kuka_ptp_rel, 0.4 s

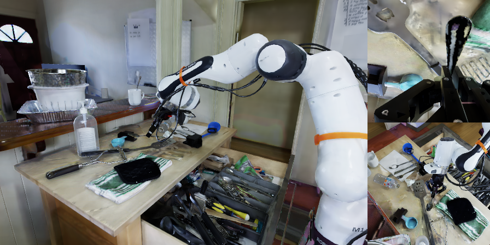R joints -14 28 14 -98 28 148 -61, 771 30 103, 44 34 -83, -61 79 0, 10. Camera 15 626 464, 64 -71 -30, -74 -67 2

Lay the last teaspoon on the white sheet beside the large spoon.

PTP_REL {A1 -0.73, A2 0.08, A3 -0.23, A4 0.10, A5 0.54, A6 0.30, A7 0.00}
GRIP(0.4)
